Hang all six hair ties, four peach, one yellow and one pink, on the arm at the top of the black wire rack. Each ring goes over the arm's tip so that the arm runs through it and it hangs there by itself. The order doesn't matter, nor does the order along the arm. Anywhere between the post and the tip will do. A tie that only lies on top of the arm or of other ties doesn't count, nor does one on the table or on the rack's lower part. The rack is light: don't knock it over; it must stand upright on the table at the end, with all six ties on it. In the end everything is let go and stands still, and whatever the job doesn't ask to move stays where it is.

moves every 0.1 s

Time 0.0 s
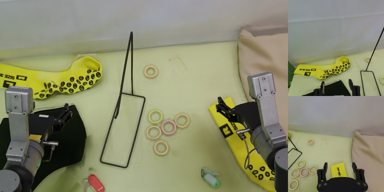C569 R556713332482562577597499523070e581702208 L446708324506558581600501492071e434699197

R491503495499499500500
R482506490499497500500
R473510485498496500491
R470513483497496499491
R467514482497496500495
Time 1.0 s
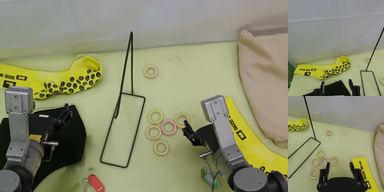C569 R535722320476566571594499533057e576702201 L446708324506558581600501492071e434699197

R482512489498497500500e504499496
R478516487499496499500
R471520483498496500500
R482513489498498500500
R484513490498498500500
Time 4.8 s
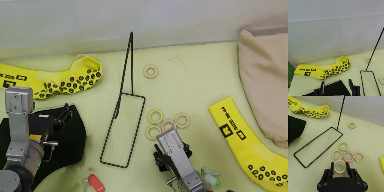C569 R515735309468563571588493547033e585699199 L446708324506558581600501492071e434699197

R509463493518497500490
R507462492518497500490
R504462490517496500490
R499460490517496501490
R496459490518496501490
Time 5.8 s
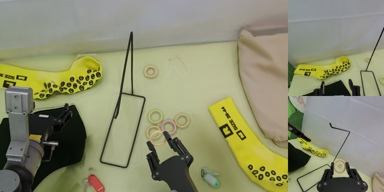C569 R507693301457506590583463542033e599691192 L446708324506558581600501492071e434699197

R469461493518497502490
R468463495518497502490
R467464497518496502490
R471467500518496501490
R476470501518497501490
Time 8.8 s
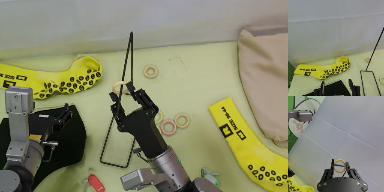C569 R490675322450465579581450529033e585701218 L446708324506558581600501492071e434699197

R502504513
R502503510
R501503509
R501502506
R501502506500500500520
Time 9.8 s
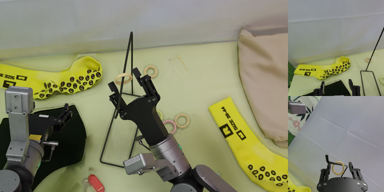C569 R491677329450465580582450529052e584701222 L446708324506558581600501492071e434699197

R500502501
R500502501
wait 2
R504506498496501500500
R507511495492501500500
R512520492487502499500
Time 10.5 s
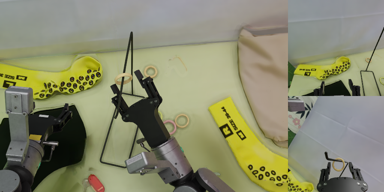C569 R493680328451472583582452532052e585701219 L446708324506558581600501492071e434699197

R517527491483503499500
R517531491481503500500
R516533493481503500500
R515534496481503500500
R515535498481504499500
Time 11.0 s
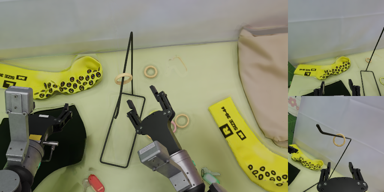C569 R501696326456503590584464542052e588700211 L446708324506558581600501492071e434699197

R509520498489502499500
R507520499490502500500
R510531501484503500500
R507522501489502500500
R506520502490502500500
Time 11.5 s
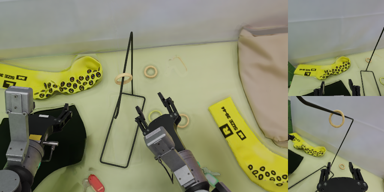C569 R505708326460522589585473545052e586700209 L446708324506558581600501492071e434699197

R507531502484503500500
R506521503489502500500
R505519504489502500500
R507531504484503500500
R506532506483504500500
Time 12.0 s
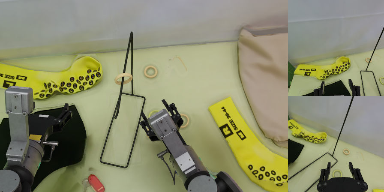C569 R508723327464546581587486547052e582702210 L446708324506558581600501492071e434699197

R505527505484503500500
R503517504489502500500
R503514504491502500500
R501514502491502500500
R501512502492502500500
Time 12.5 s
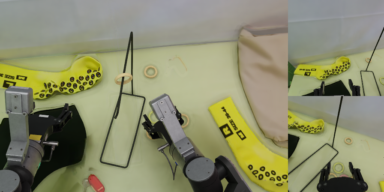C569 R509733328467562571589495546052e576703215 L446708324506558581600501492071e434699197

R500510502494501500500
R501508502495501500500
R501505501497501500500
R500504501496501500500
R500507500495501500500
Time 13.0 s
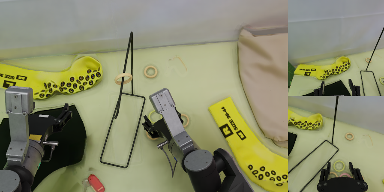C569 R510737329468567567590498545052e573704217 L446708324506558581600501492071e434699197

R500506501495501500500e501499509
R500506500496500500500e503499509
R502503502
R501502500
hold
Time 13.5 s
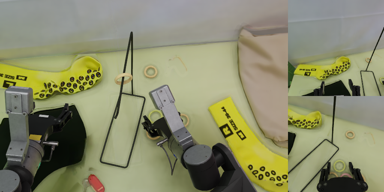C569 R509739329468570564590501544052e573703220 L446708324506558581600501492071e434699197

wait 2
R501507500497500498500
R501512500494500497500
R499514502494500497500
R499515503495500498500
R499512501
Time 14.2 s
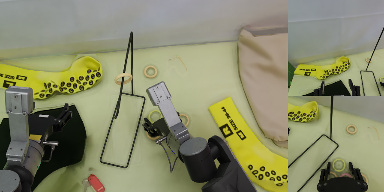C569 R510745330471577557590501544052e571703224 L446708324506558581600501492071e434699197

R499507500
R499503500500500500472e506499504
R499503499500500499472e506499504
R501503499500500499482
R501503499500500500491
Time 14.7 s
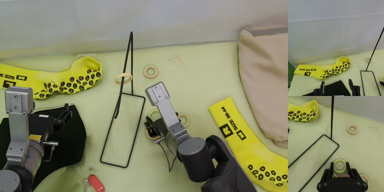C569 R509746330471576558590501544034e572703225 L446708324506558581600501492071e434699197

R501503499499500499491
R501503498499500499491
R501496498503500500490
R500490497507499500490
R498477495513498500490
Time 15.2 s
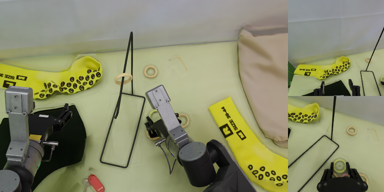C569 R509743329471572563589497545034e575703222 L446708324506558581600501492071e434699197

R496467493517497500490
R493463487518496501490
R492462484518496501490
R490462480517496501490
R488460478517496501490
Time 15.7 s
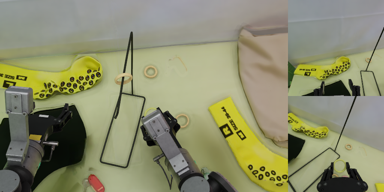C569 R506723323466548581587483547034e584701212 L446708324506558581600501492071e434699197

R487459476518496501490
R486458474518496501490
R485459473517496501490
R485458474517496501490
R485459475518496501490
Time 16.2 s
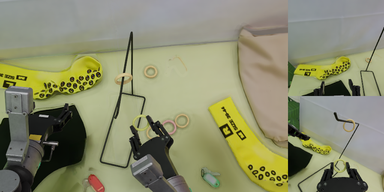C569 R499701311460518590584468544034e591699206 L446708324506558581600501492071e434699197

R484460476518496501490
R484462478517496501490
R485462480517496501490
R487464484518496501490
R487465487518496502490
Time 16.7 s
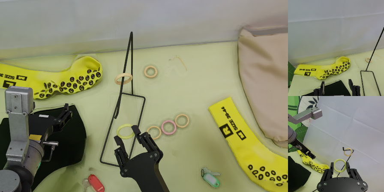C569 R492682301454488588582456537034e594697207 L446708324506558581600501492071e434699197

R489470493518497501490
R490471496518497501490
R493479499515497501490
R495485501511498500490
R498492502505499500490
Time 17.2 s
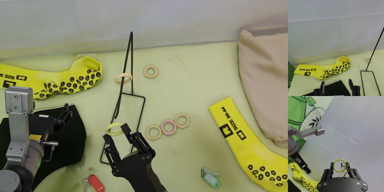C569 R488672299450467580581449529034e594698213 L446708324506558581600501492071e434699197

R499495501
R500497500
R500497500
R500497500
R500497500
R500497500
R500498500
hold
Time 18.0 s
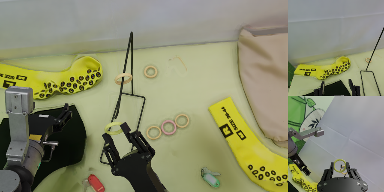C569 R488671299450466580581449529034e594698214 L446708324506558581600501492071e434699197

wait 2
R500501504
R500502509
R501505517
R501507522
R503507526
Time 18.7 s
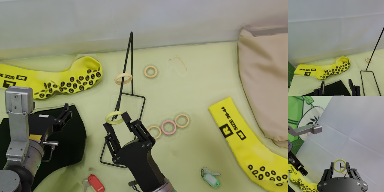C569 R488673306450466580581450529034e593698217 L446708324506558581600501492071e434699197

R504507528
R505506528
R504504525
R503503521
R501502513
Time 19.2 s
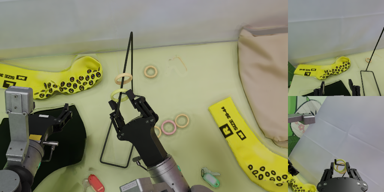C569 R490675318450466580581450529034e591698223 L446708324506558581600501492071e434699197

R501502511
R501502510
R502502510
R501503509
R501503509
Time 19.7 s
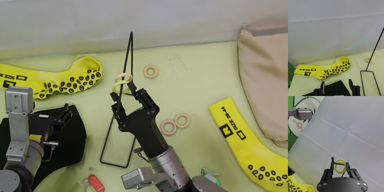C569 R490676323450466580581450529034e591698225 L446708324506558581600501492071e434699197

R501502505
R501501505500500499519
R500502506500500499519
R501502507500500500514
R500502504
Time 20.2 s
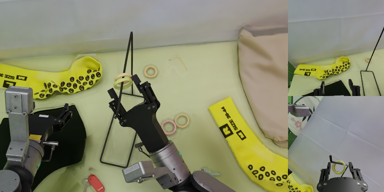C569 R491677325450466580581450529052e590698226 L446708324506558581600501492071e434699197

hold
hold
hold
R504506497497499498500
R507511495493498497500
R513521491487496494500
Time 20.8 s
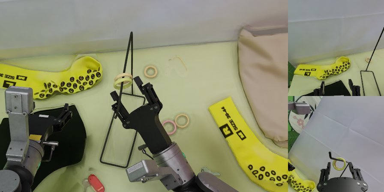C569 R492680324447474581579450535052e594697225 L446708324506558581600501492071e434699197

R516527489484494493500
R518530489483494493500
R517532491483494492500
R516533492483494492500
R516534494483494493500
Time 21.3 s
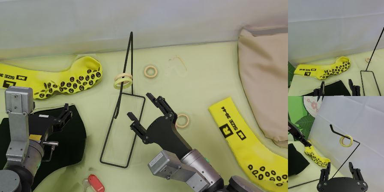C569 R500696320436507577567456559052e607690222 L446708324506558581600501492071e434699197

R510520497491497495500
R509521499491497495500
R509531497485495494500
R510521501491497495500
R509520502491497495500
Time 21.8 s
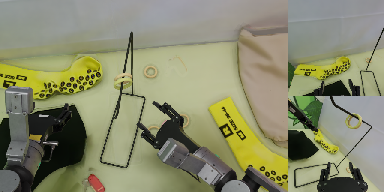C569 R504708318433527569559464572052e612686223 L446708324506558581600501492071e434699197

R508531499485495494500
R508521502491497495500
R508520503491497495500
R507531500485495494500
R508533503484495493500
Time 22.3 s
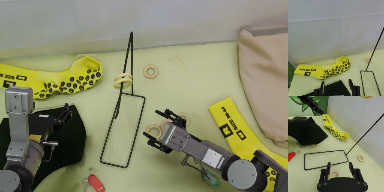C569 R507723318431549553549478584052e612684228 L446708324506558581600501492071e434699197

R506528504486495494500
R504518504490496496500
R503515503492497496500
R502514501492497496500
R501512501492498497500
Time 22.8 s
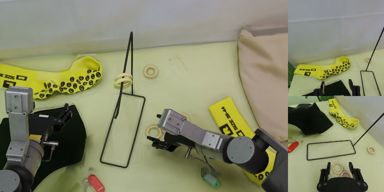C569 R508733318432563538542491590052e610684236 L446708324506558581600501492071e434699197

R501510502494498497500
R500509501495498498500
R501505501497499499500
R501505501497499498500
R500507499496499498500
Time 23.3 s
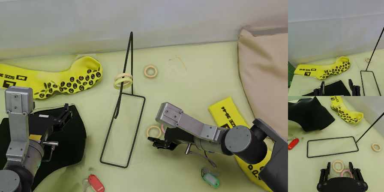C569 R509736318434568531539496592052e608683240 L446708324506558581600501492071e434699197

R500508500495499498500
R501507500495498498500
R500503501
Re497503499
hold
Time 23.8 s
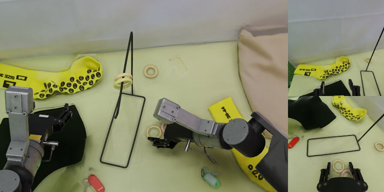C569 R508738319434570527537500593052e606684242 L446708324506558581600501492071e434699197

R501502499
R501503498
R501502499
hold
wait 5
R499506500499500497500
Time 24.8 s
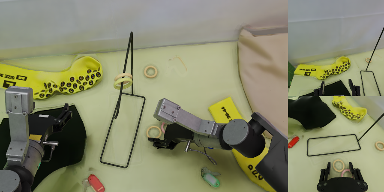C569 R509739318435572526538500593052e606684242 L446708324506558581600501492071e434699197

R498512500498500495500
R496513500498500495500
R497514501498500496500
R498510502
R499507502
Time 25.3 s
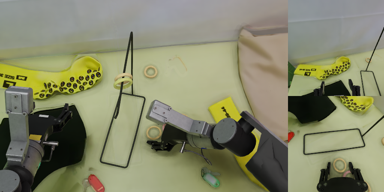C569 R508746318440576524538501593052e603685244 L446708324506558581600501492071e434699197

R499503501501500500472
R500502499500500499472
R500502498500500499482
R500502499500500500491
R500502499500500500491
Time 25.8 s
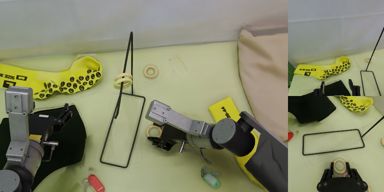C569 R508746319440576525538500593034e603685244 L446708324506558581600501492071e434699197

R501502499500500500491
R500495498503501501490
R500489498506502502490
R498476497512503505490
R496466496516505507490
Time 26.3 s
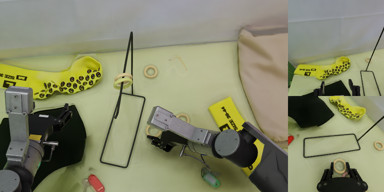C569 R507739318438569537542490590034e606686238 L446708324506558581600501492071e434699197

R494463490516505508490
R493462488516504508490
R491461486516504507490
R490459484516505507490
R488457482517505508490
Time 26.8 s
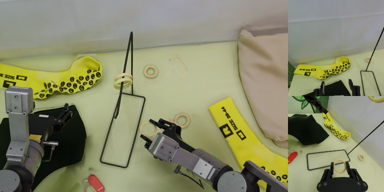C569 R503719313435546561553470579034e610687224 L446708324506558581600501492071e434699197

R487457481517504508490
R486458480516504508490
R485458481515504508490e493507478
R484459481515504508490e490509480
R485458483516505509490
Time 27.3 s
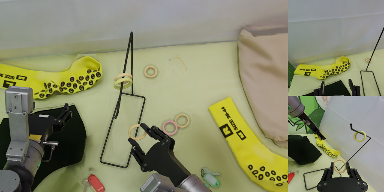C569 R497697305438516576564455562034e608689214 L446708324506558581600501492071e434699197

R485461484516504509490
R485462486516504508490
R486465489516505508490
R487466491516504508490
R488471495515504508490
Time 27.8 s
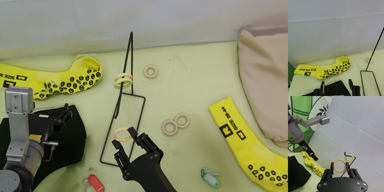C569 R491679299445484582575449541034e601694211 L446708324506558581600501492071e434699197

R490472499516505508490
R492479501513504506490
R494485502510502504490
R497491502505501503490
R499496502
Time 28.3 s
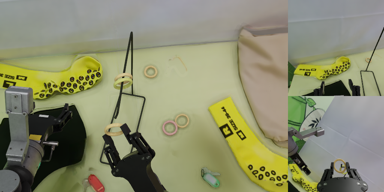C569 R488672299451466580581449529034e594698213 L446708324506558581600501492071e434699197

R500496501
R501497501
R501497501
R501497500
R501498500
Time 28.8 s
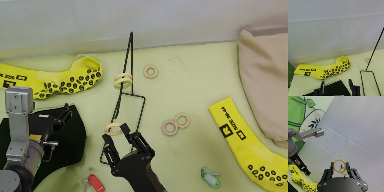C569 R488671299451466580581450529034e594698213 L446708324506558581600501492071e434699197

hold
hold
hold
R500501506
R500502511
R500505519
